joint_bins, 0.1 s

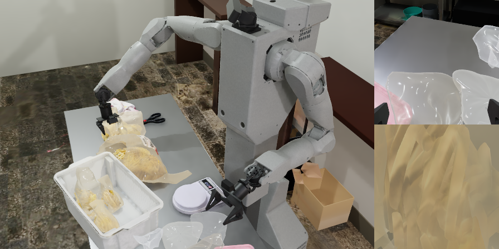R joints -6 -81 41 81 -13 5 55, 400 -593 60, 3 30 -95, 98 -18 -2, 71. L joints -30 3 4 -126 3 27 1, 448 252 183, 93 1 -37, 1 -100 -1, 89. Torso joints -135. Base. Head -42 63. Camera 1209 1013 1315, -52 -64 -56, -77 63 0

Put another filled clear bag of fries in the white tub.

127 121 125 133 121 131 135 192 128 128 128 128 128 128 128 252 128 128 128 128 128 128
